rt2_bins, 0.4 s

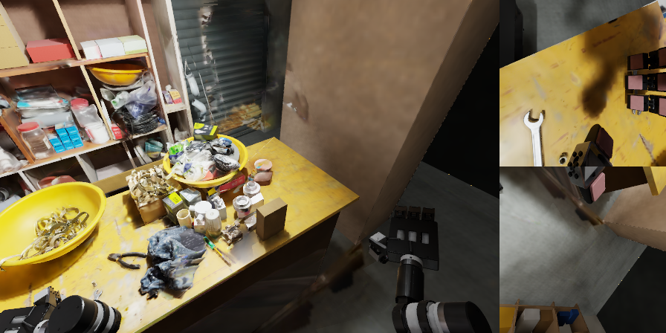R 516 -474 145, 76 18 -62, 19 -98 -6, 117, tips -37 85 167, 68 210 227, 66 239 202, 64 257 170. L 364 581 36, 77 44 -46, 63 -65 43, 73, tips -25 -98 157, -8 -171 179, -15 -193 155, -15 -212 126. Base. Camera 112 -4 816, 78 -2 -62, -3 -100 0

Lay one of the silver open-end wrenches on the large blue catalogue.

0 128 128 128 128 128 128 0 128 128 128 128 128 128 128 128 128 128 128 128 128 128 125 128 128 128 103 128 128 128 128 128 128 128 128 128 128 128 128 128 128 128
